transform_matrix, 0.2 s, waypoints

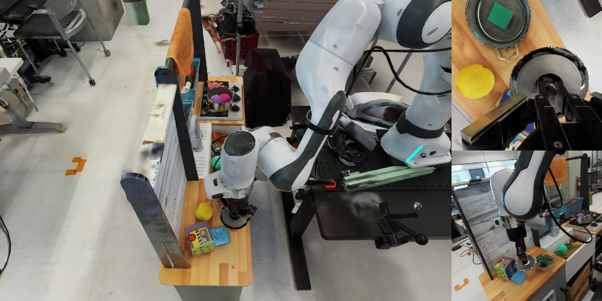R 590 244 119, -1 -1 -100, -85 53 0, 18. Camera 620 634 895, 1 -64 -77, -100 -3 1
matrix: -0.528 -0.849 -0.013 0.590 -0.849 0.528 -0.014 0.244 0.019 0.003 -1.000 0.119; gripper: 0.018

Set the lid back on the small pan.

matrix: -0.519 -0.855 0.000 0.597 -0.855 0.519 0.002 0.211 -0.001 0.001 -1.000 0.123; gripper: 0.000
